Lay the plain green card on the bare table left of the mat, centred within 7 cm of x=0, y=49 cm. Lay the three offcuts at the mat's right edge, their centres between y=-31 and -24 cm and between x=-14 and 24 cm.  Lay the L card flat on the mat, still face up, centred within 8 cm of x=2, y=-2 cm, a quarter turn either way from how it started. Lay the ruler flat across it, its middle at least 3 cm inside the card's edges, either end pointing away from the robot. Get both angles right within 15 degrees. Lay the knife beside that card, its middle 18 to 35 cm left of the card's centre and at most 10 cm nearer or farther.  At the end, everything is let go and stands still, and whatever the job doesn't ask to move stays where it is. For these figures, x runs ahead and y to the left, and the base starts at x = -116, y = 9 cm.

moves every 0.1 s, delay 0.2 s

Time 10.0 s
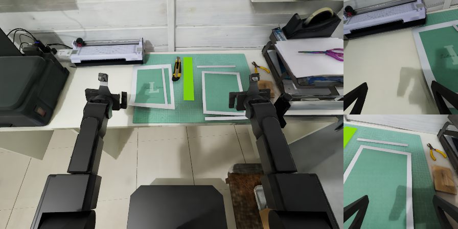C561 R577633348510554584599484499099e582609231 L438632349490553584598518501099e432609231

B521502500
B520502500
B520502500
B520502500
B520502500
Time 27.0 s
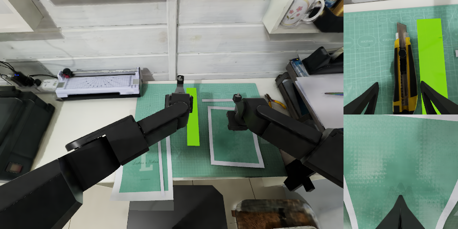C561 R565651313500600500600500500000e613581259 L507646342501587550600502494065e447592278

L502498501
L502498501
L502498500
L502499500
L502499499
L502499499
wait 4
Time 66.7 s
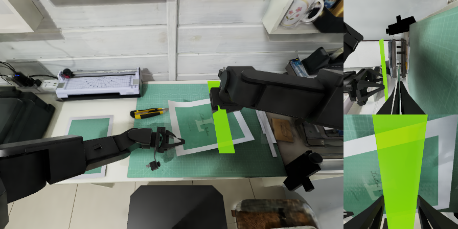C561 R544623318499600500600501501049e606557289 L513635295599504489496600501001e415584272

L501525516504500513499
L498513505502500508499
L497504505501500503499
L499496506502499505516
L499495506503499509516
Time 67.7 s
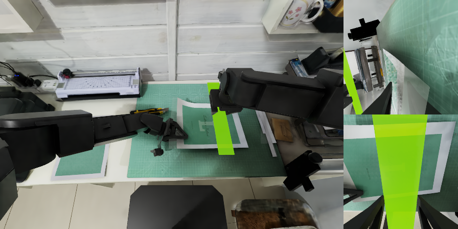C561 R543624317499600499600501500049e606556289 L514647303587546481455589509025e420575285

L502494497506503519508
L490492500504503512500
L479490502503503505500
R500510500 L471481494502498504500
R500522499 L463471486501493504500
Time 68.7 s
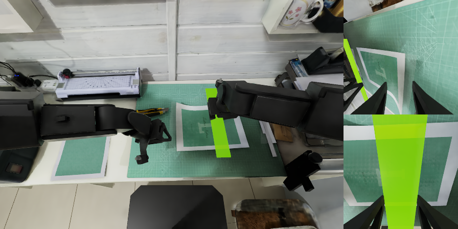C561 R544638318499600501600501502049e605563286 L494633295562578496422563507039e401557285

R501526499498502499500 L502489495
R500515499 L500495500
R499509498 L500496501
R497506498 L500496501
R497506498 L500496501
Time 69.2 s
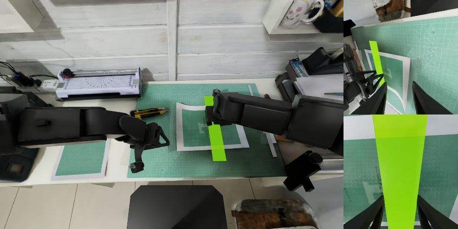C561 R545650318500600501600500501049e601569284 L494628290564577497423564506039e396554282

R497506498 L499497500
R497505497 L499498500
R498504498
R500502499
hold
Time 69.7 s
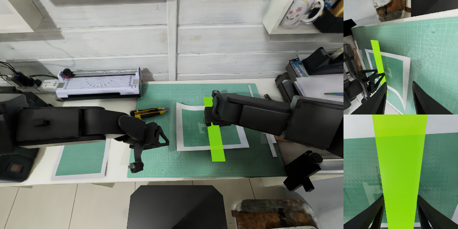C561 R544651318499600500600501501049e600570284 L493627290564577497424564506039e396554282

hold
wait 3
R500502500
R500504500
R500504500
R500502500
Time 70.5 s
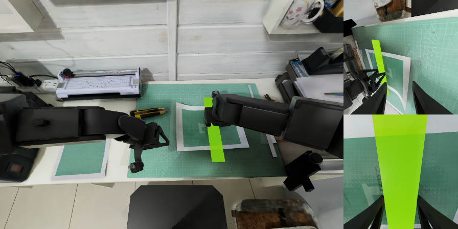C561 R544652318499600500600501500049e600571284 L494627290564577497424564506039e396554282

R500500501500500500516
R500500500500500500516
R500500500500500500510
hold
hold
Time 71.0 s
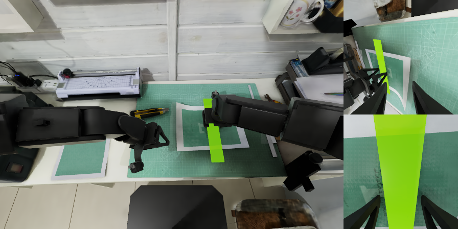C561 R544653318500600500600500500063e600571284 L494627290564577497424564506039e396554282

hold
R500490500
R500480500
R501462497
R500447495502498501500
R509448480503497501500
R513457461502497501500
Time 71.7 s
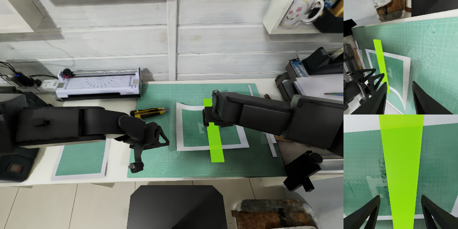C561 R544646316500600498600500498063e602569284 L494627290564577497424564506039e396554282

R515465444500496502500
R514470439500496502500
R513474438499496502500e527498474
R511476442498496502500e522498476
R508482455498497502500
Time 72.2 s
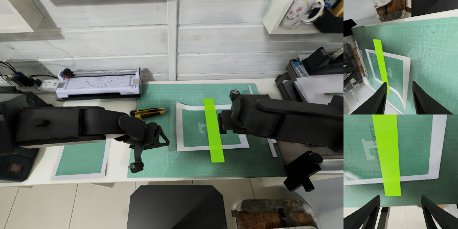C561 R552628299501600502600499497063e615561279 L494627290564577497424564506039e396554282

R506485470499497502500
R503491483
R502495490
R502497495
R502497495
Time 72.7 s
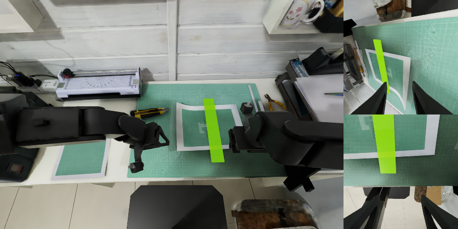C561 R555622284499600500600501500063e620561272 L494627290564577497424564506039e396554282

R502497495
R502497495
R502497495
R501499497
R500499498
hold
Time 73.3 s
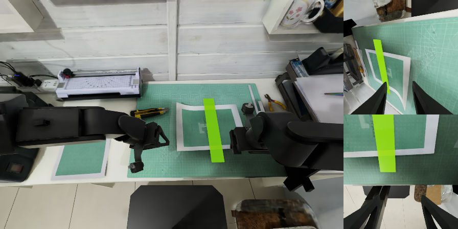C561 R555622283499600500600501500063e621561272 L494627290564577497424564506039e396554282

hold
hold
hold
hold
hold
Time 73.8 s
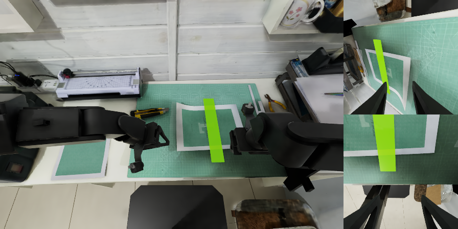C561 R555622283499600500600501500063e621561272 L494627290564577497424564506039e396554282

hold
hold
hold
hold
hold
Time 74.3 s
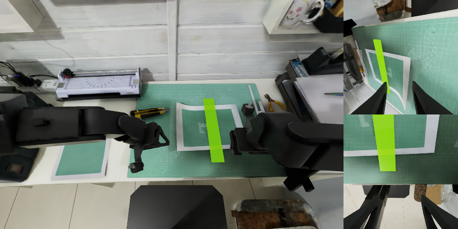C561 R555622283499600500600501500063e621561272 L494627290564577497424564506039e396554282

hold
hold
hold
hold
hold
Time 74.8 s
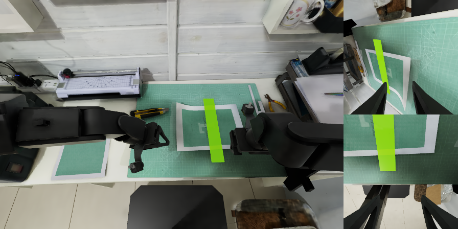C561 R555622283499600500600501500063e621561272 L494627290564577497424564506039e396554282

done
